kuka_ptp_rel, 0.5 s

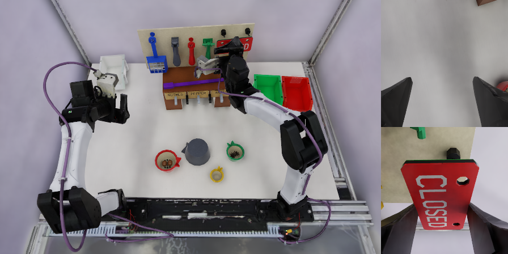R joints 28 107 78 29 23 -92, 538 -125 306, 99 11 -1, 1 2 100, 64. L joints 8 68 64 -42 17 15, 315 308 209, 68 -21 -70, -25 -97 4, 79. Camera -166 14 957, 49 3 -87, 1 -100 -3

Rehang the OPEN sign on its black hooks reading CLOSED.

R: PTP_REL {A1 -0.64, A2 2.60, A3 3.09, A4 -0.59, A5 -1.11, A6 -0.05}
R: GRIP(49.2)
L: PTP_REL {A1 -0.07, A2 0.11, A3 0.13, A4 -0.18, A5 -0.05, A6 0.10}
L: GRIP(78.9)
